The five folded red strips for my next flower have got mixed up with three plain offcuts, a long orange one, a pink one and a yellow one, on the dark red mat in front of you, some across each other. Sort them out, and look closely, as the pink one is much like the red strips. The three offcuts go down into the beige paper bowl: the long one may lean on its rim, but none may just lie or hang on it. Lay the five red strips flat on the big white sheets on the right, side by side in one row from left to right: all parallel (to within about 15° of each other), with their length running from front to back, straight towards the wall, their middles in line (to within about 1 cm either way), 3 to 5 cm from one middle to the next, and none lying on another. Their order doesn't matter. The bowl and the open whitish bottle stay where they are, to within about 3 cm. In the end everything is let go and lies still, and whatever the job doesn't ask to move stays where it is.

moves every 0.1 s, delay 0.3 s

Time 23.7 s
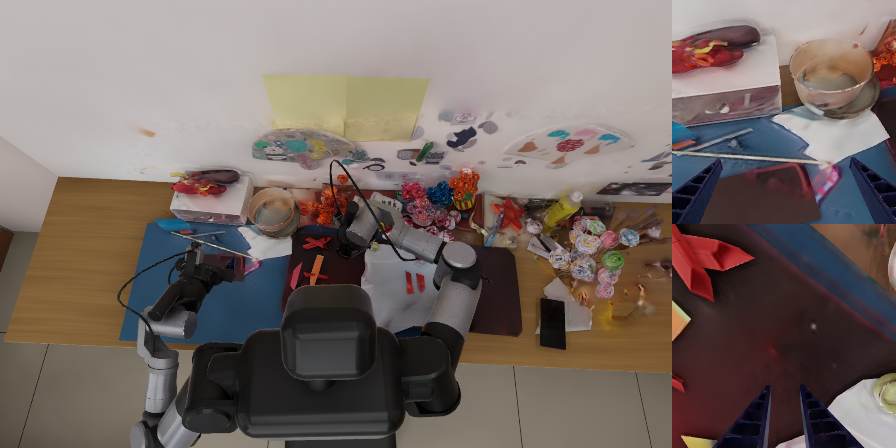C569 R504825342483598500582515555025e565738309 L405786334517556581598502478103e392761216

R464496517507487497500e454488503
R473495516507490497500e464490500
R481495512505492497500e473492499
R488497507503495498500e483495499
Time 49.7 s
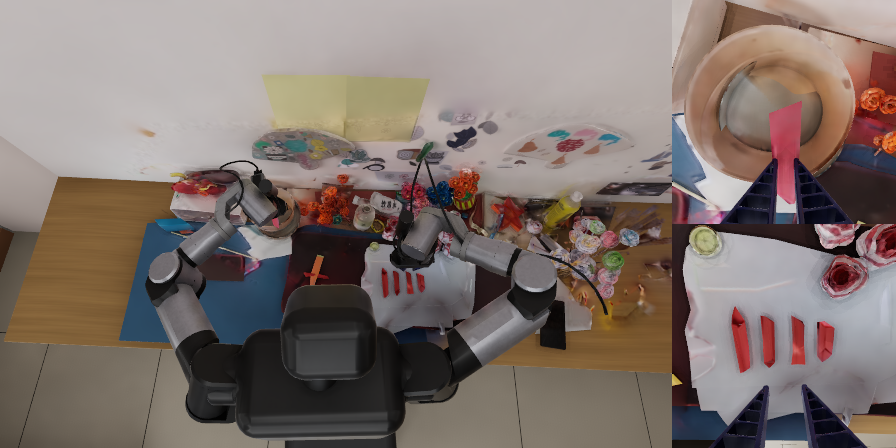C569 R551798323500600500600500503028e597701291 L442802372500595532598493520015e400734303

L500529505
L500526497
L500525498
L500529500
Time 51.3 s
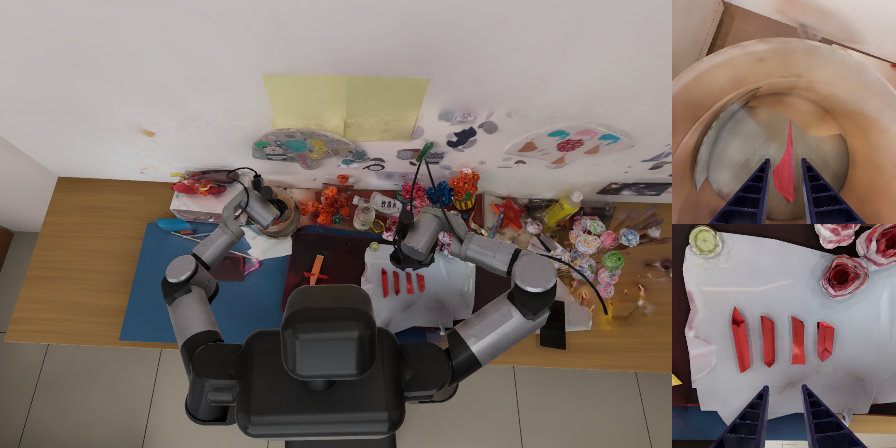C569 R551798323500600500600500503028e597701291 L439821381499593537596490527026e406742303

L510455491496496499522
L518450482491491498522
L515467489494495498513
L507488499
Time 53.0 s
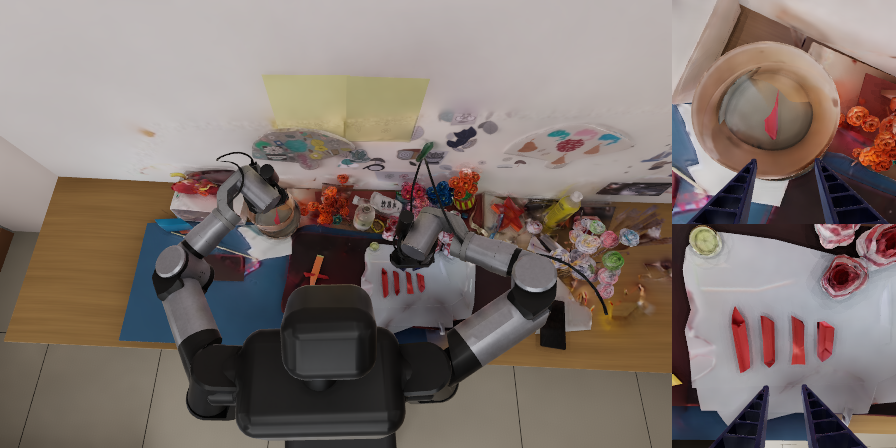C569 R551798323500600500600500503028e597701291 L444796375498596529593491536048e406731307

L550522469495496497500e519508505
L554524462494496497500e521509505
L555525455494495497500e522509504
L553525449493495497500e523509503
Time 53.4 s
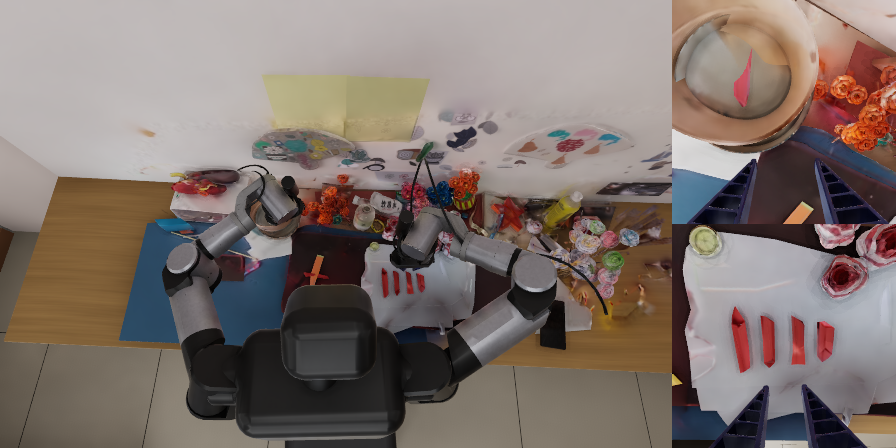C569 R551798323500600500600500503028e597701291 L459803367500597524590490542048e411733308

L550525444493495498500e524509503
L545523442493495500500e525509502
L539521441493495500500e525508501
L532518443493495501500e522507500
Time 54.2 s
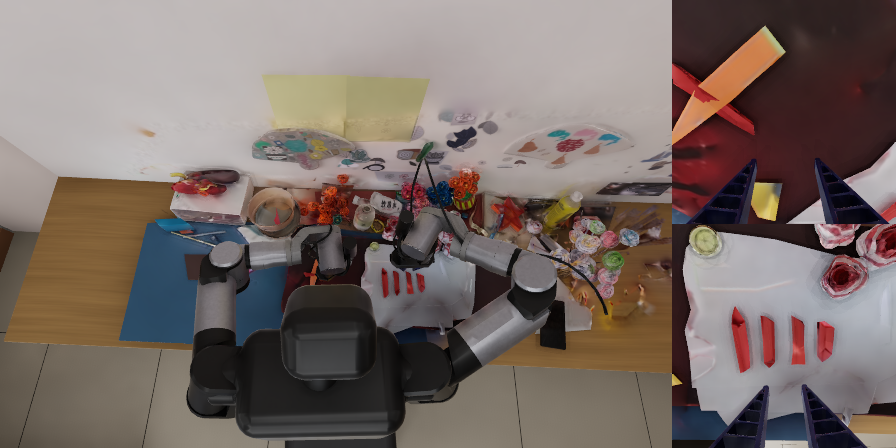C569 R551798323500600500600500503028e597701291 L495821323501600504581497559048e430740310

L504504483e505501500
L501502494e502500500
hold
hold
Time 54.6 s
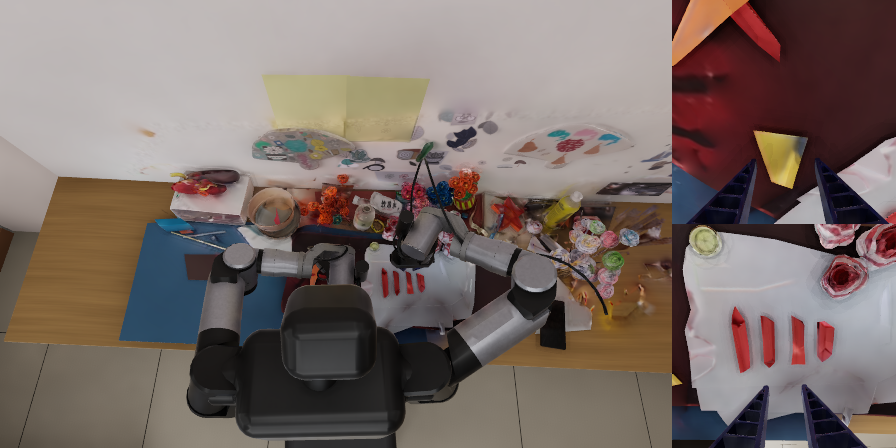C569 R551798323500600500600500503028e597701291 L500825308498600499578502563048e436742309

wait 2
L500502500499498500500
L499504501
L498505502500497501500
L498505501
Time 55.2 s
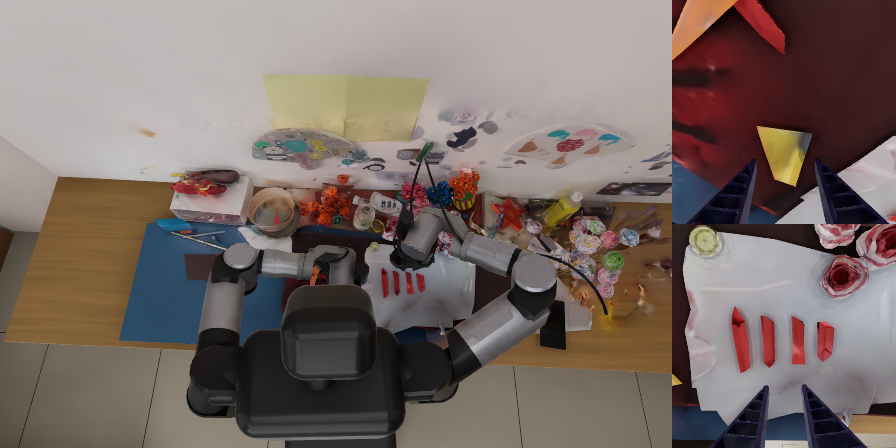C569 R551798323500600500600500503028e597701291 L500825307498600499578502563048e436742309

L499506501
L499505501
L499504501
L499504501
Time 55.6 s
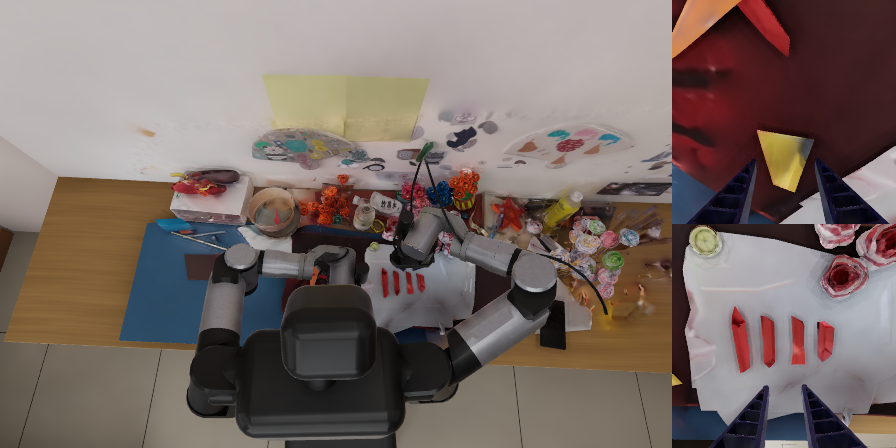C569 R551798323500600500600500503028e597701291 L500827307498600498576503565048e436742309

L500504500
L500504500
L500504501
L499504501
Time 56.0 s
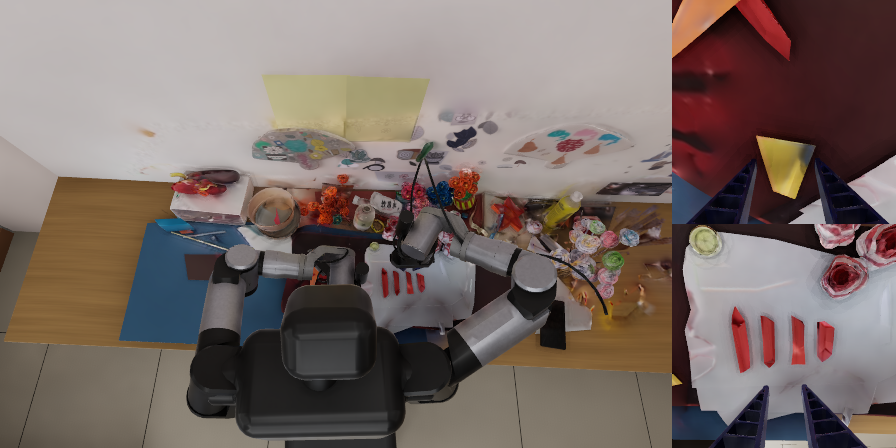C569 R551798323500600500600500503028e597701291 L500828307498600498576503565048e436743309

L500500500
hold
L500499500
hold
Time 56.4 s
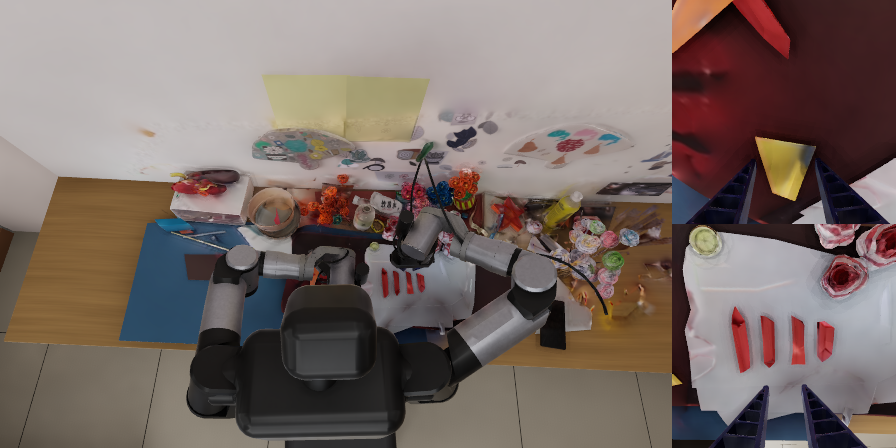C569 R551798323500600500600500503028e597701291 L500829307498600498576503565048e436743309

L500501500500500500493
L500502500500500500493
L500502501500500500485
L499501501500500500489
L499486501500500500493
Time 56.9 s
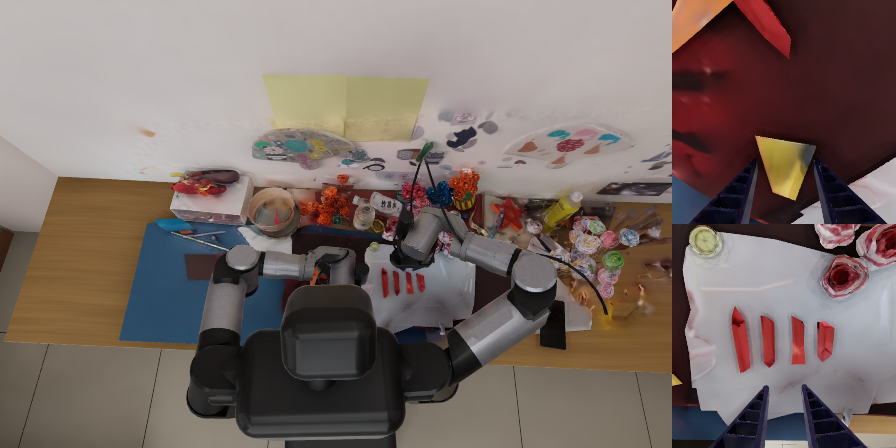C569 R551798323500600500600500503028e597701291 L500828307498600498576503565044e436743309

L499471501500500500495
L495464509505505501495
L490465515510510502495
L493479511507507501505
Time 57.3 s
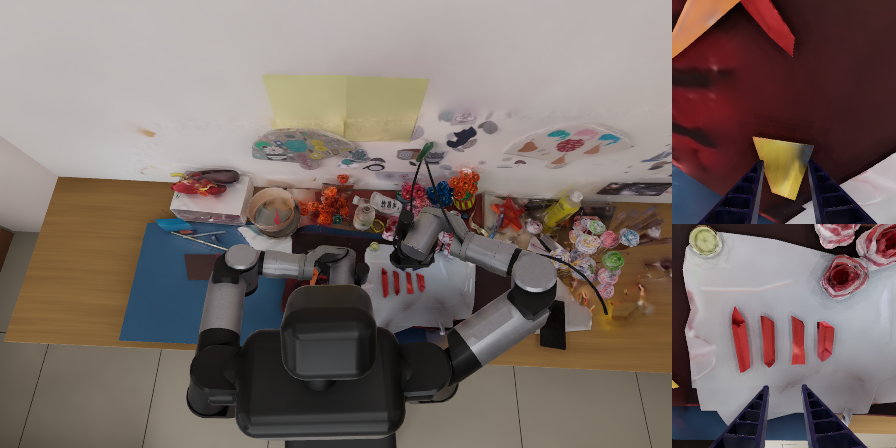C569 R551798323500600500600500503028e597701291 L499825307497600498576504565037e436742309

L498493504503503500500
hold
hold
L499500502
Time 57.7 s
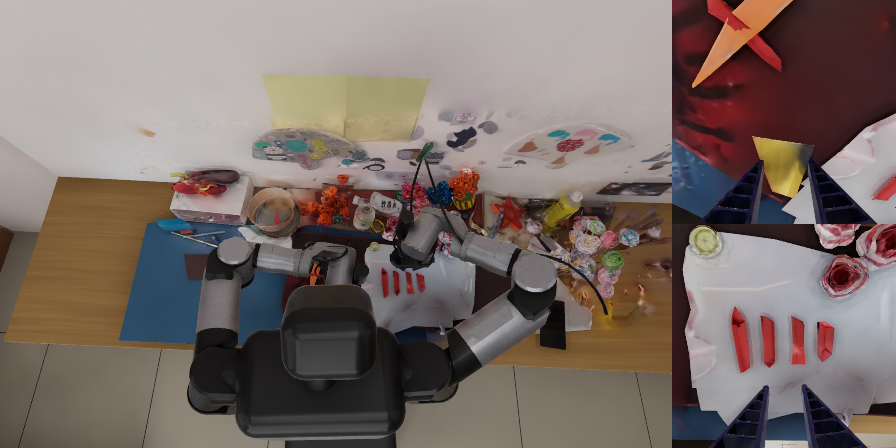C569 R551798323500600500600500503028e597701291 L497815310496600506581499558037e434735312

L499500502
hold
hold
hold
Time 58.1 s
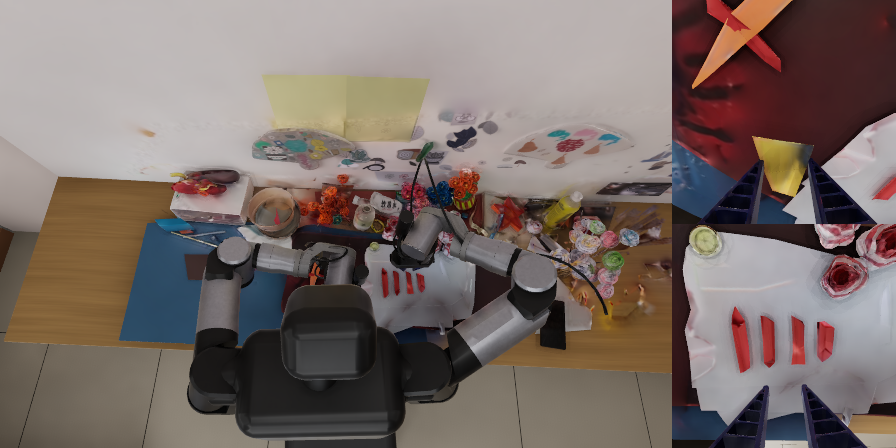C569 R551798323500600500600500503028e597701291 L497815310496600507582499558037e434735312

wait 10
L490496511501501500500
L481492522502502499500
L478490526503502499500
L487493515
L487493515502502500500
L482492521502503500500
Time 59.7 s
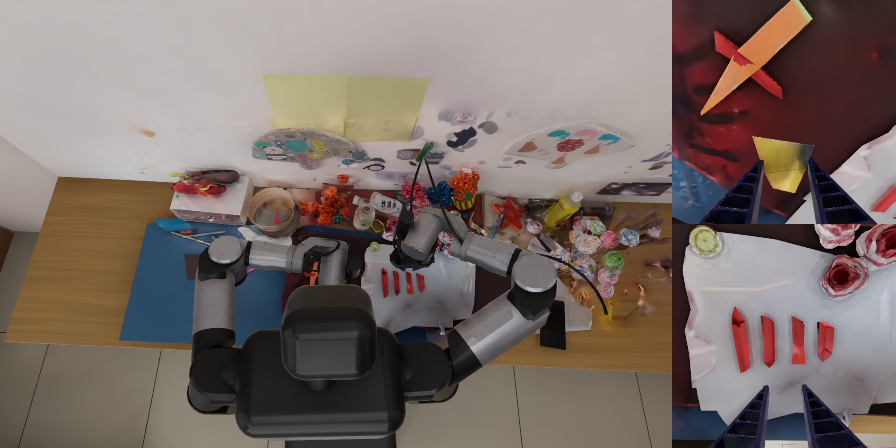C569 R551798323500600500600500503028e597701291 L492813317496599510583498556037e429733312

L478491526503503500500
L479491526503503500500
L478491526503503500500
L478491526503503500500
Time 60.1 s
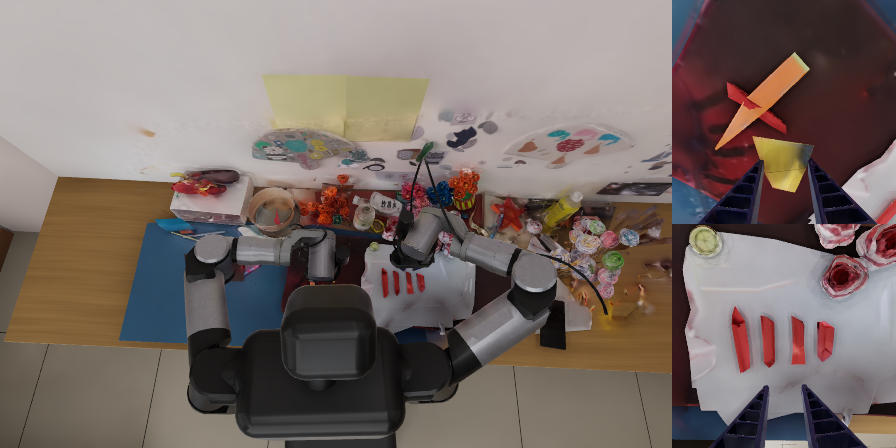C569 R551798323500600500600500503028e597701291 L484810326496599513585496552037e422729312

L478492525503503500500
L478492526503502500500
L478492526503502501500
L478493526503503500500
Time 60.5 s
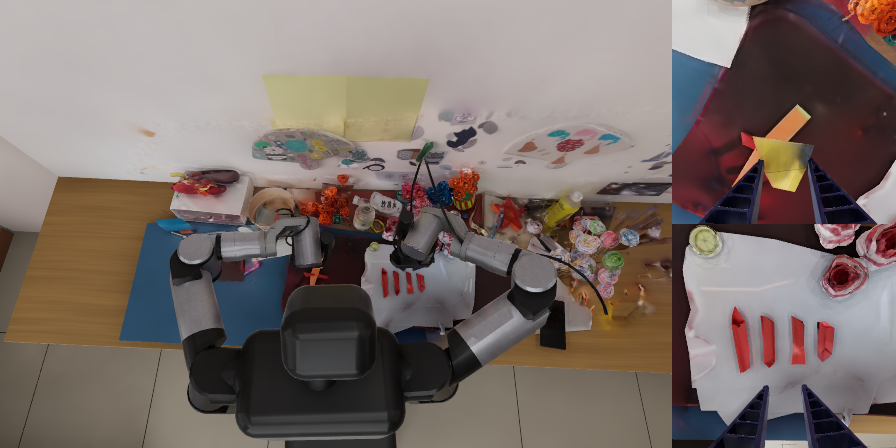C569 R551798323500600500600500503028e597701291 L475806337497598518588494547037e414725311

L478493527503503500500
L477494526503502500500
L478495526503502500500
L477495527503502500500
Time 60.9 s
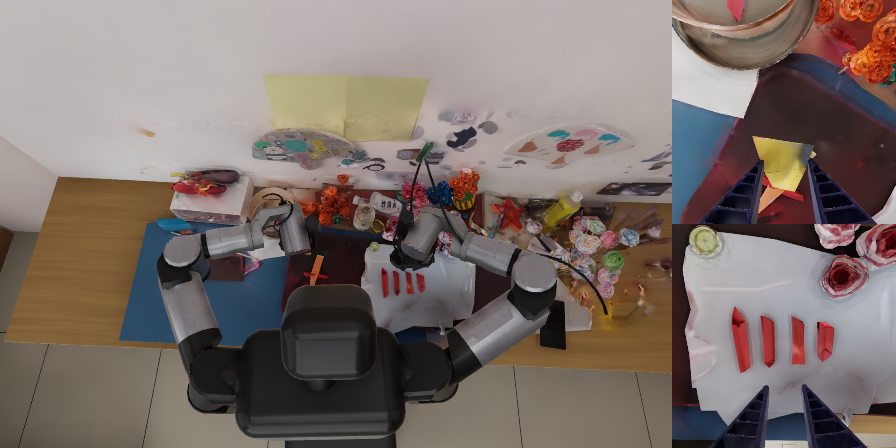C569 R551798323500600500600500503028e597701291 L466803348497597523590493542037e409722310

L477496526503503500500
L476496526503503500500
L476497526503502500500
L477497527503502500500
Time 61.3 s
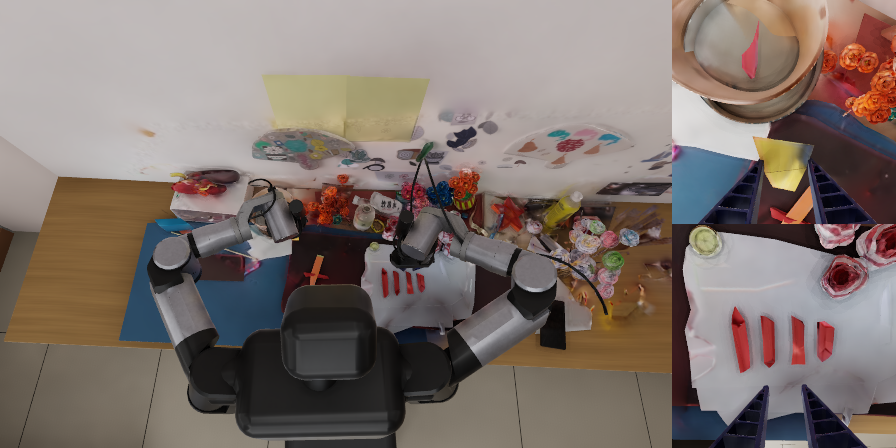C569 R551798323500600500600500503028e597701291 L457801359497596528593492537037e404720308

L477498526503502500500
L476499527503502500500
L477499525503502500500
L481500521502502500500
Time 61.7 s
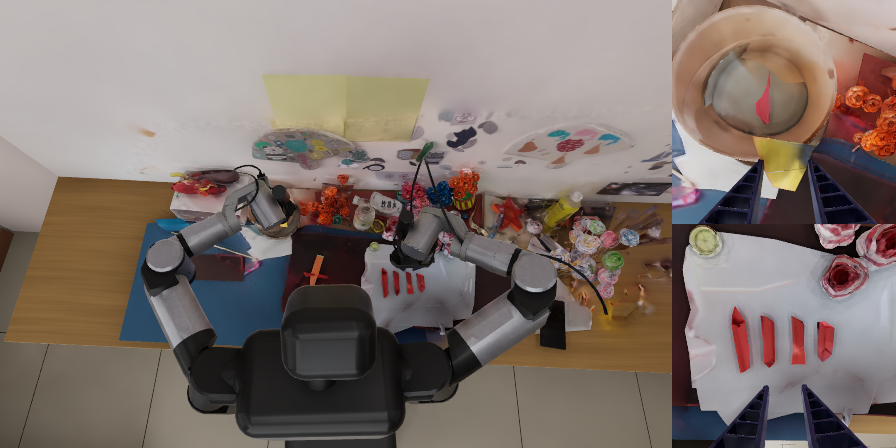C569 R551798323500600500600500503028e597701291 L448799371498594533594491532037e401720307

L484500519502502500500
L492516511
L499531502
L501527497
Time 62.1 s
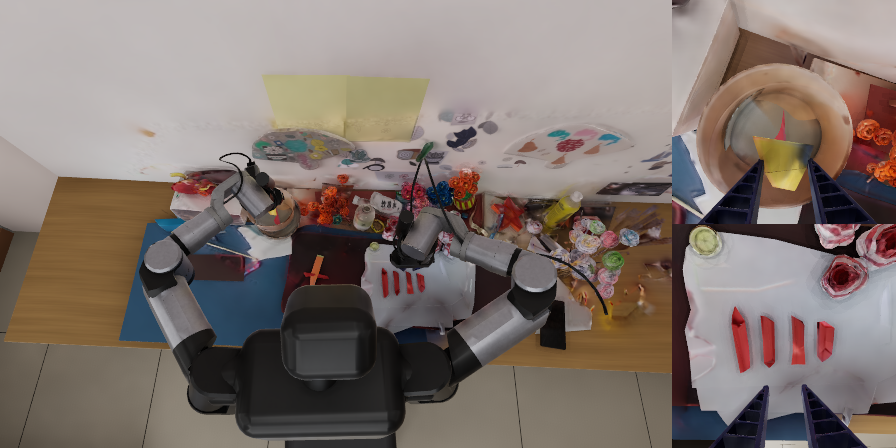C569 R551798323500600500600500503028e597701291 L439799381499593537596491527037e401720306

L500525498
L502530501
L501535497
L500530498
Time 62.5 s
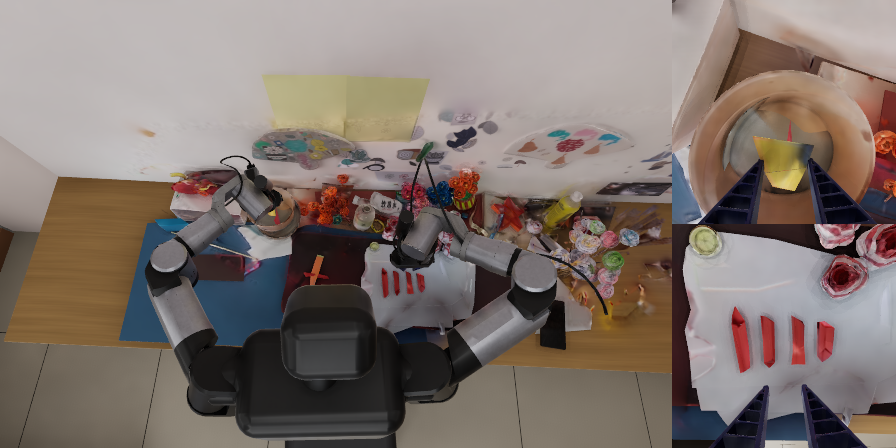C569 R551798323500600500600500503028e597701291 L437807383499593538596490527037e402725306

L500517499500499500514
L501507499500499500509
L502501500500500500505
L502501500
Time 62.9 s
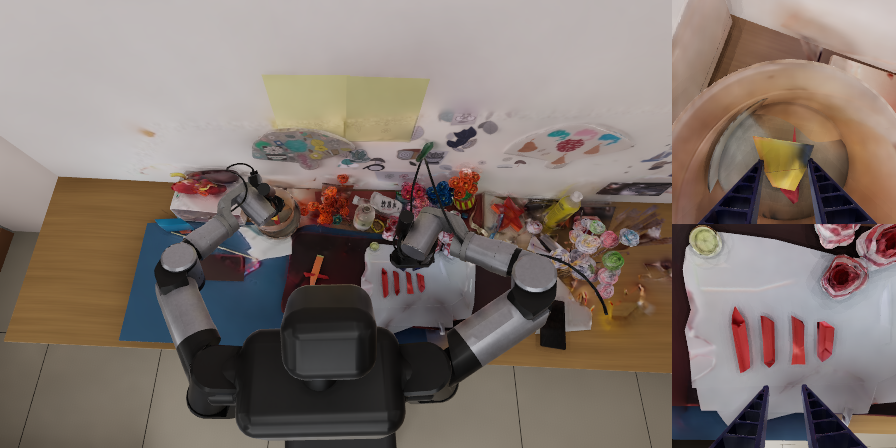C569 R551798323500600500600500503028e597701291 L437819382499593537596490527038e404730306

hold
hold
L502486499
L501472500
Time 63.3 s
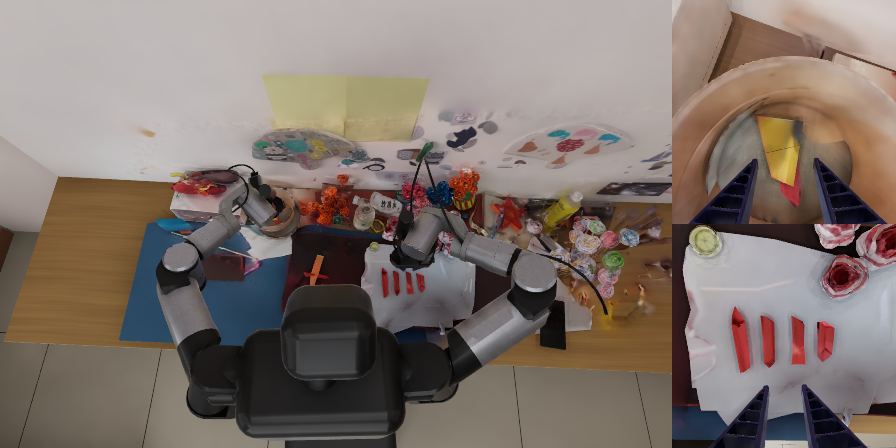C569 R551798323500600500600500503028e597701291 L437820383498593538596491527046e405730307

L501464502
L501465501
L509458491496506500490
L517450481493511502490
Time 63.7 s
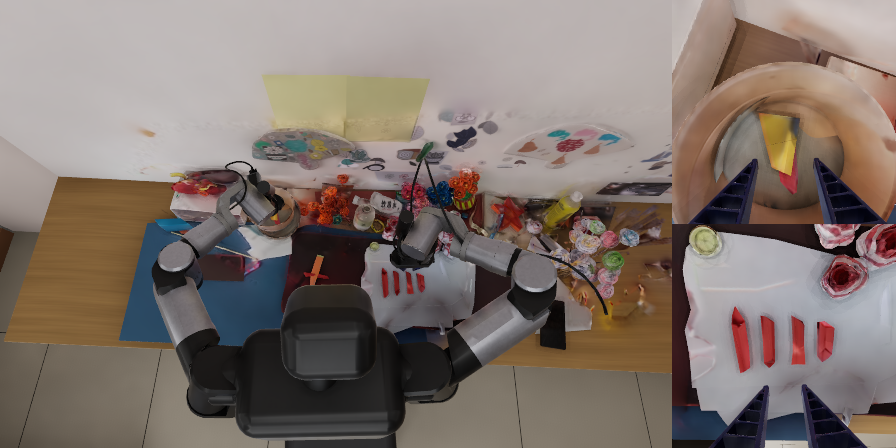C569 R551798323500600500600500503028e597701291 L437815382498593537596491527046e404728307

L514466489496508501494
L505489498
L498501499
hold
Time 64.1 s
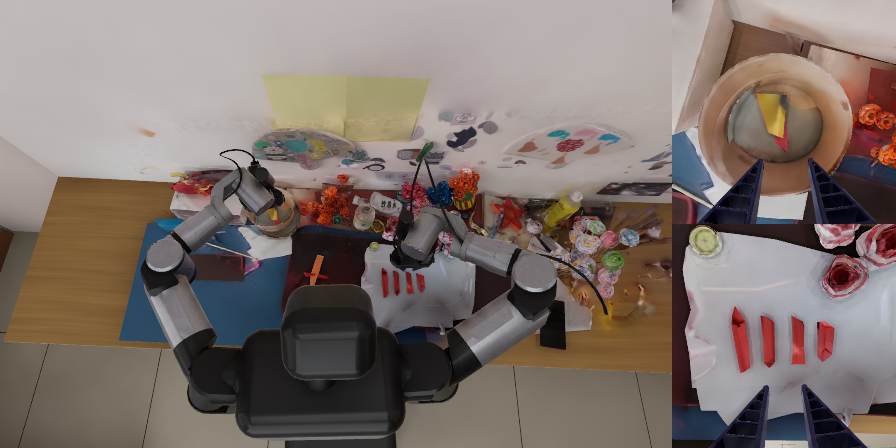C569 R551798323500600500600500503028e597701291 L441797378500595531598494519037e402719307

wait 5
L514511489497504501500e506504503
L548537460490514503500e521513509
L583562421483525504500e538524515
L589568394480530506500e547529514
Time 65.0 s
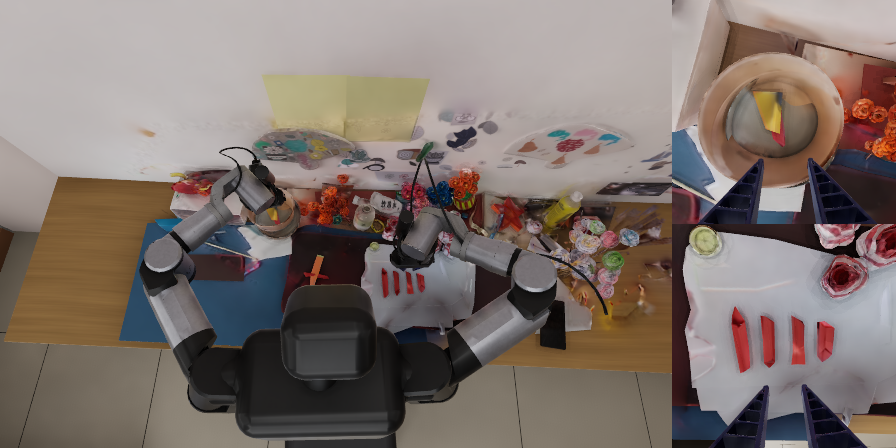C569 R551798323500600500600500503028e597701291 L442795377500595531598494518037e402718307

L570557392481529506500e545527509
L541535423488520504500e531518504
L514514468495508502500e513507501
L502503494
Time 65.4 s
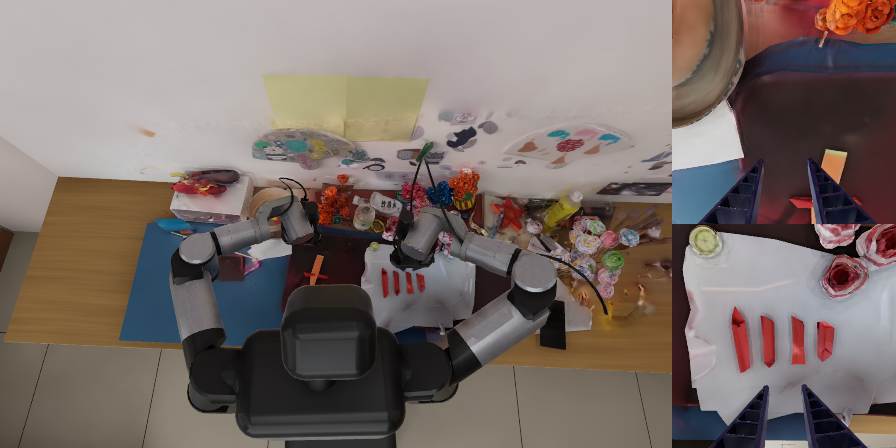C569 R551798323500600500600500503028e597701291 L471818343500600508599501485037e416726311

hold
hold
hold
L500501501
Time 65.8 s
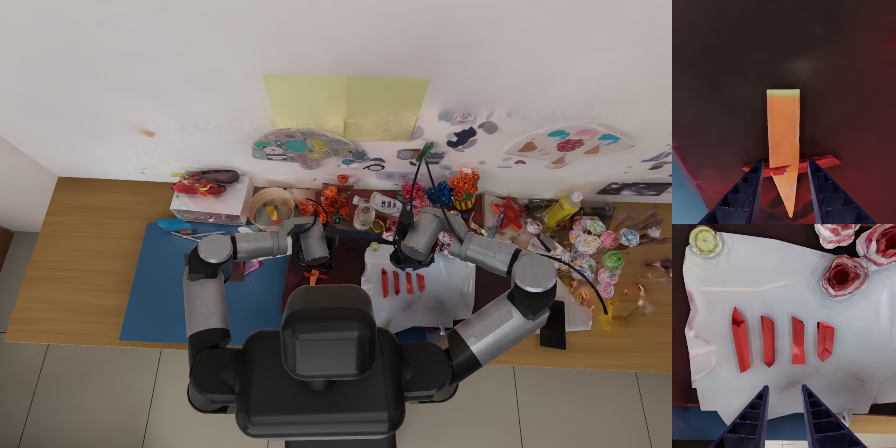C569 R551798323500600500600500503028e597701291 L477825329498600500596502473037e423730312

L501503503501501500500
L501504503
L500505503
L500505503
L500504502
L500504501
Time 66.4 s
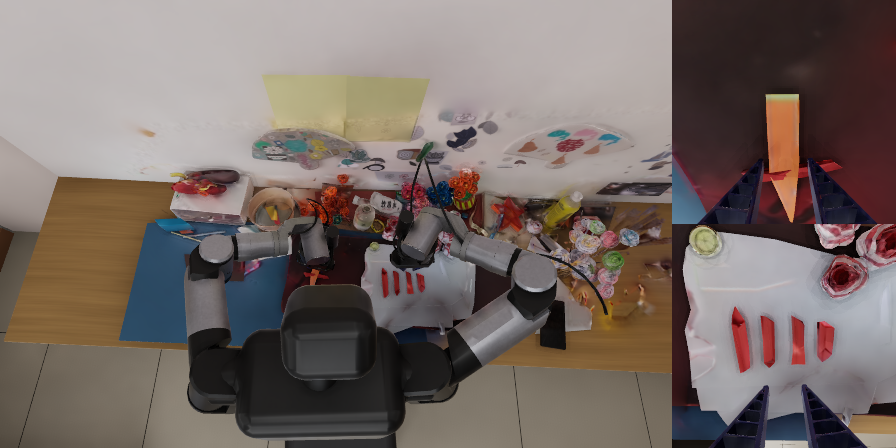C569 R551798323500600500600500503028e597701291 L477826330497600501596503472037e423731312

L500504500
L500504500
L500503501
L500504501
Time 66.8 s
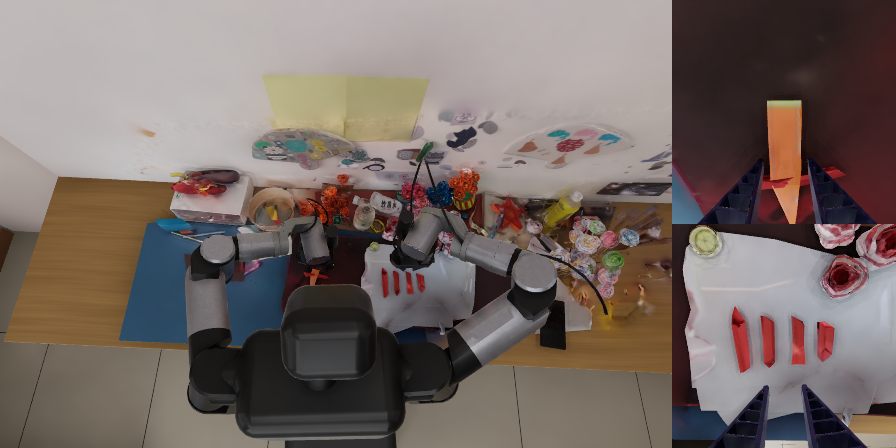C569 R551798323500600500600500503028e597701291 L477827331497600501596503472037e424731312

L500504501
L500500500
hold
L500499500
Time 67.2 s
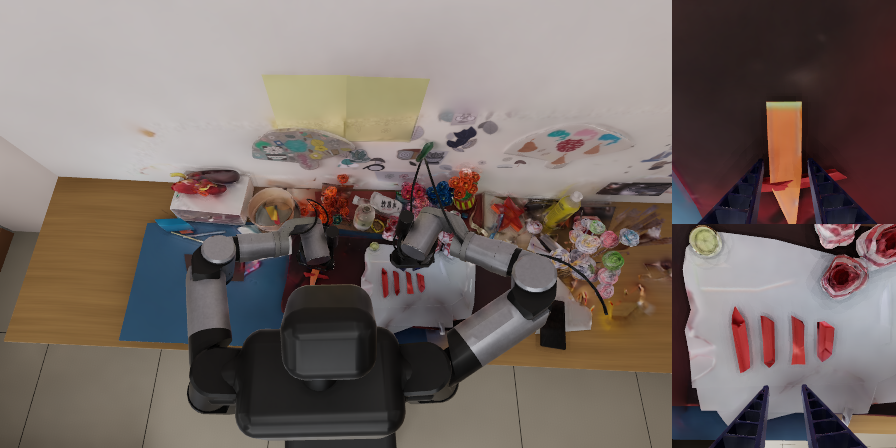C569 R551798323500600500600500503028e597701291 L477828331497600501596503472037e424732312

hold
L499501501500500500492
L500502501500500500492
L500502500500500500479
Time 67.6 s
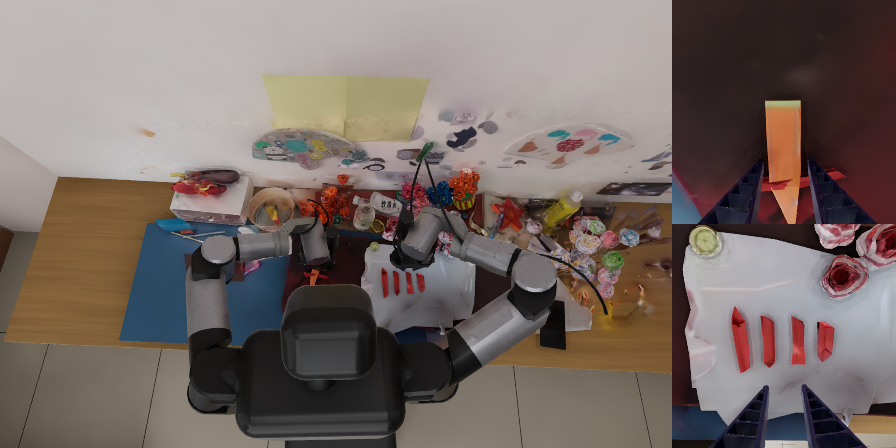C569 R551798323500600500600500503028e597701291 L477828331497600501596503472037e424732312

L501502499500500500482
L501487499500500500486
L501471499500500500490
L495458511504506500490
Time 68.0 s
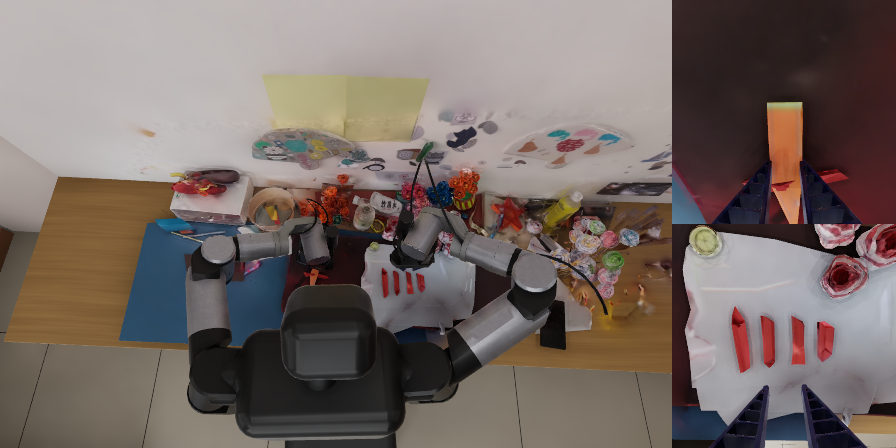C569 R551798323500600500600500503028e597701291 L477828331497600501596503472021e423731312

L489455520507513501490
L492473514504509501490
L499491504
hold
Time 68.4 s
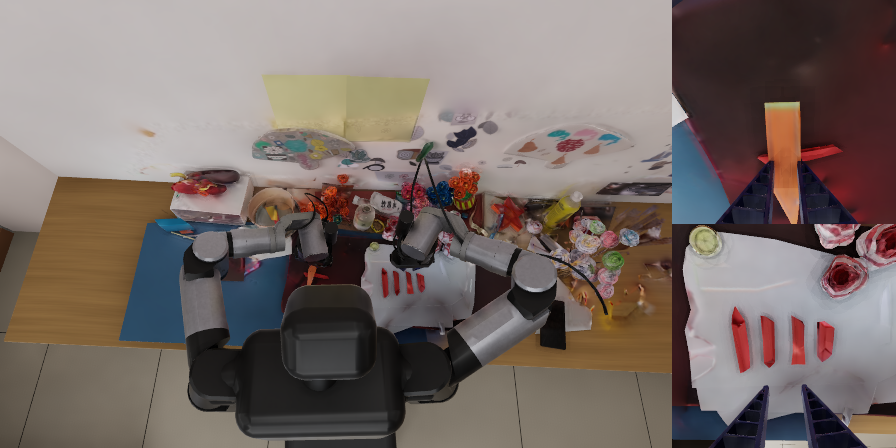C569 R551798323500600500600500503028e597701291 L475816333496600504594505466020e421725313

hold
hold
hold
hold
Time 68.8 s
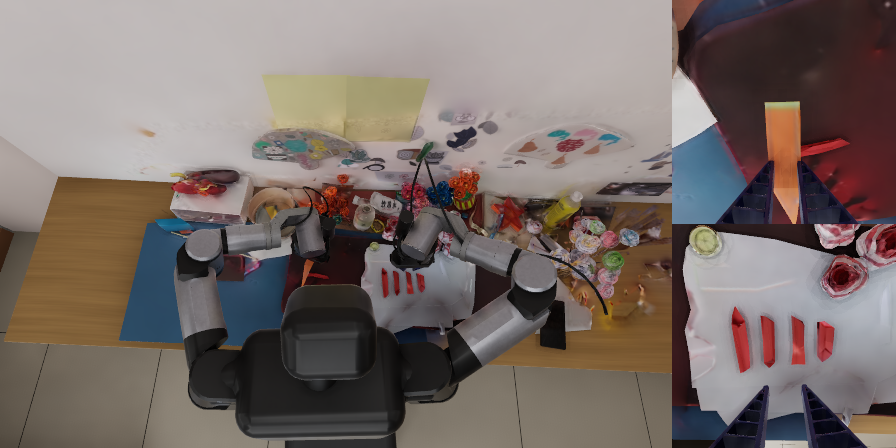C569 R551798323500600500600500503028e597701291 L474811335496600506592506462020e419721313

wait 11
L492494511502502500490
L484488522503504500490
L479484529504504500490
L488490518502502500490
L488490518502502500490
L484487523503505500490
L479484530504505500490
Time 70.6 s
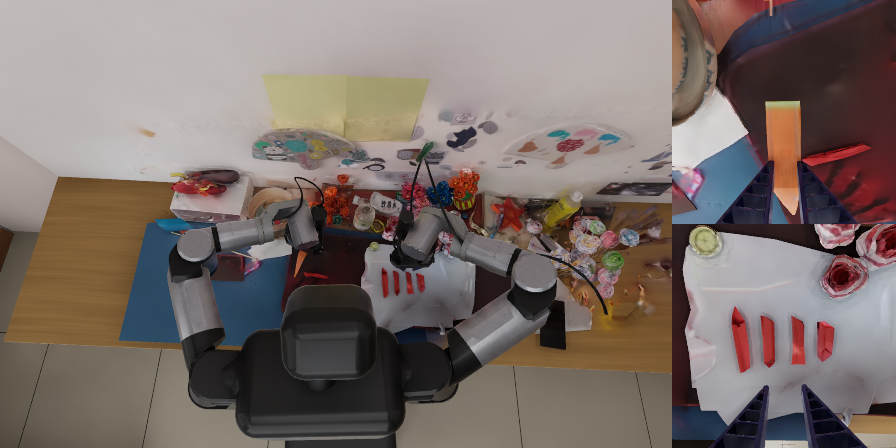C569 R551798323500600500600500503028e597701291 L468807343496599510590507457020e416719312

L480486529504505500490
L479486529504505501490
L479487529503505501490
L479488530503505500490
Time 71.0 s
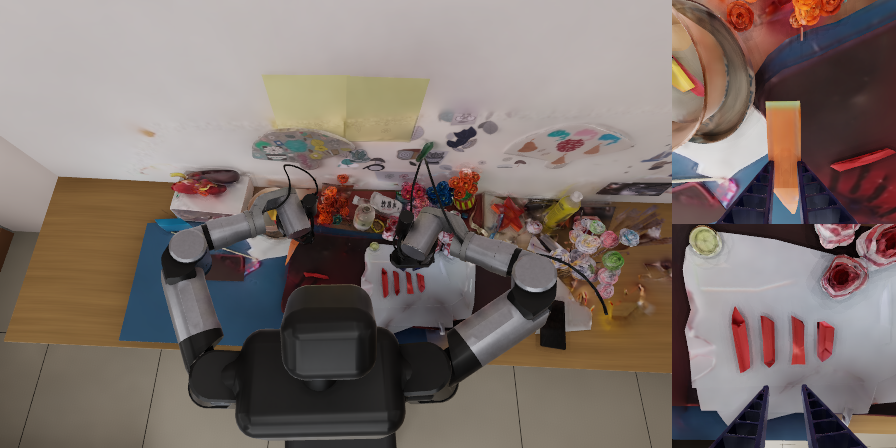C569 R551798323500600500600500503028e597701291 L462802352497599514586509450020e413716312

L478489531504504500490
L478489530504504501490
L478491530504505501490
L478493531504505500490
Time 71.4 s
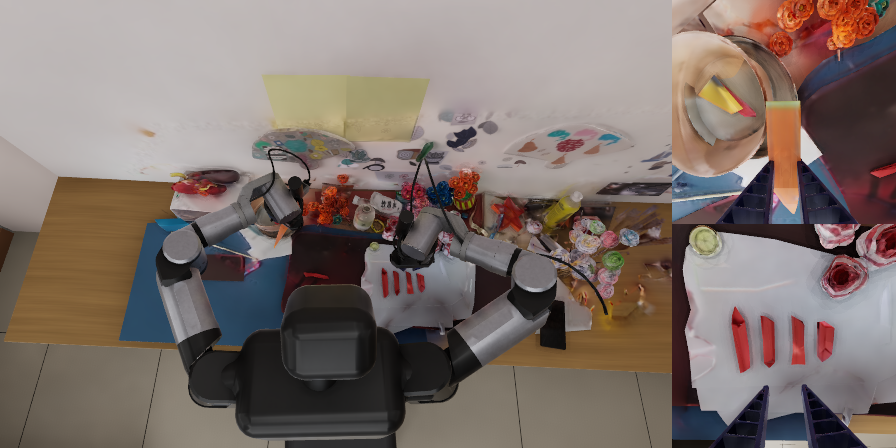C569 R551798323500600500600500503028e597701291 L454798364498598518581512443020e411714311

L478494530504505500490
L480497526503504500490
L483499523502504500490
L490515513
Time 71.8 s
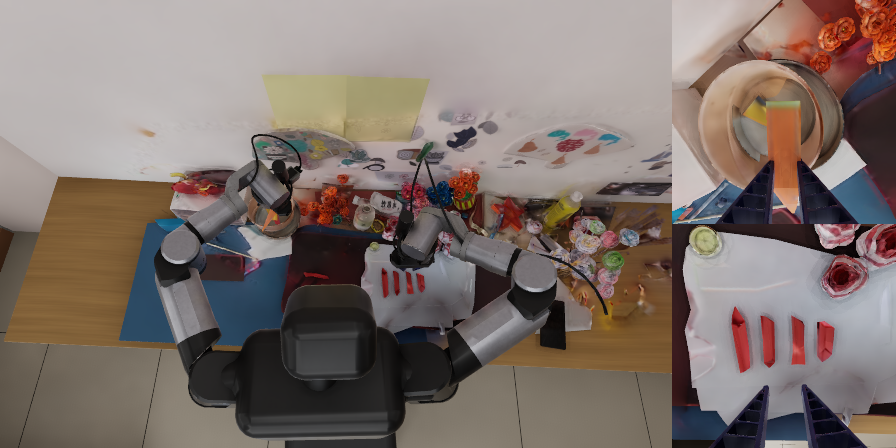C569 R551798323500600500600500503028e597701291 L446795376499597523576516437020e411714311

L496529505
L499532499
L498531500
L498534500
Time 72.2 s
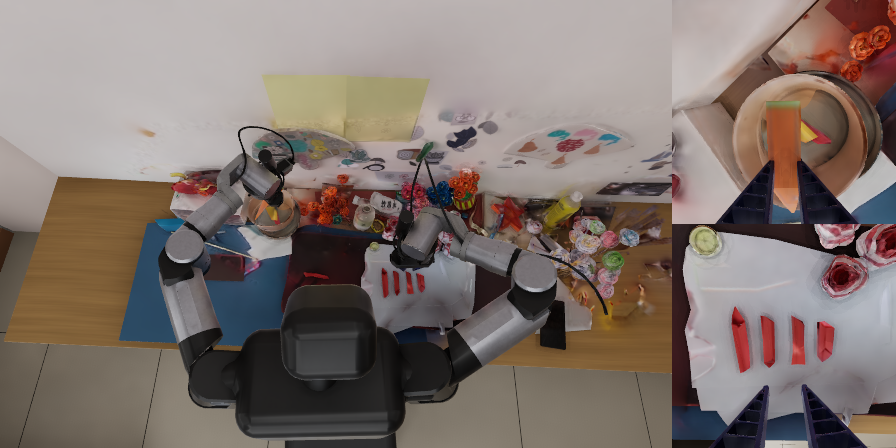C569 R551798323500600500600500503028e597701291 L441798384500597526573517434020e413716312

L498528499
L497526500
L498529501
L498521499500499501514
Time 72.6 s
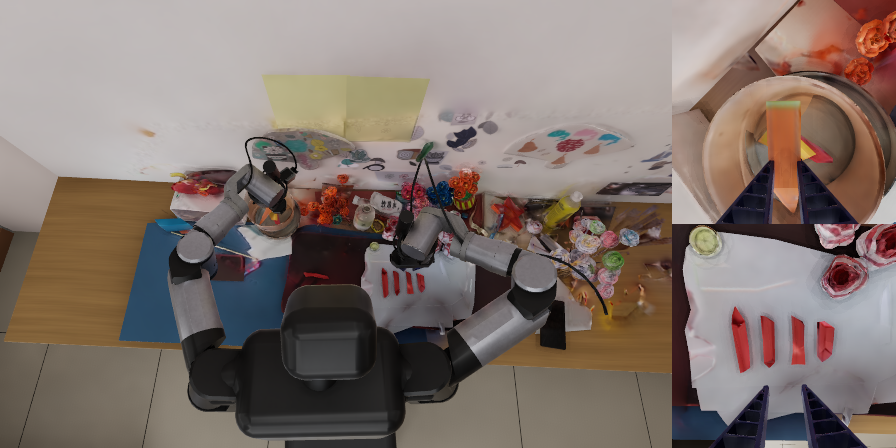C569 R551798323500600500600500503028e597701291 L442811384500597526573517434020e415723312

L497507500500499501513
L498500501501500501510
hold
hold
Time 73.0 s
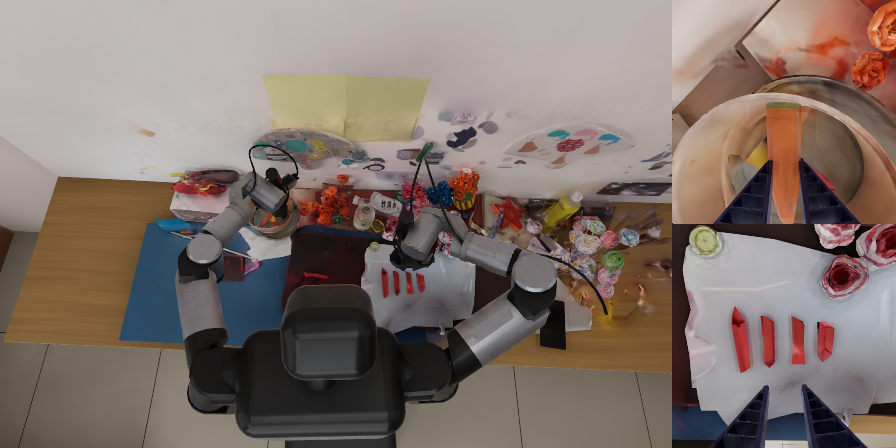C569 R551798323500600500600500503028e597701291 L441819384500597525573517434026e418728312

L498499501
L498499501
L499486501
L500473501
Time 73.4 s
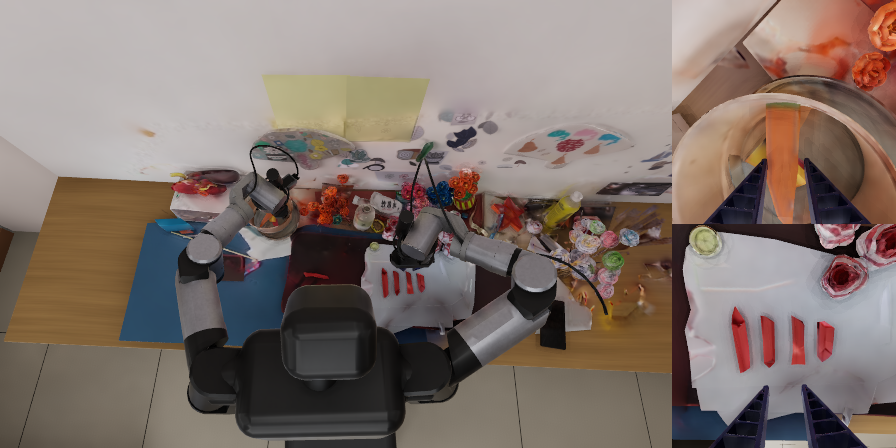C569 R551798323500600500600500503028e597701291 L441819384500597526573518434031e418728312

L502465501
L503466500
L493459492500500499531
L483451483500500499531
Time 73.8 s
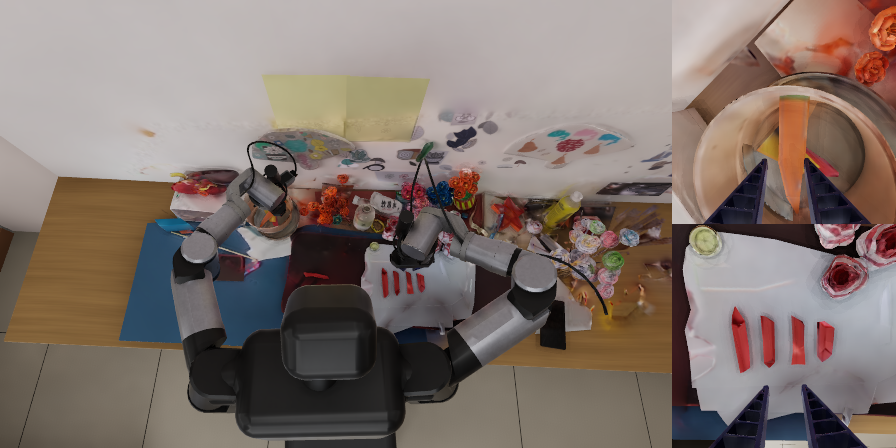C569 R551798323500600500600500503028e597701291 L440812384499596526573519434031e415724311

L478448480500501500519
L481449479
L490470488
L499490497
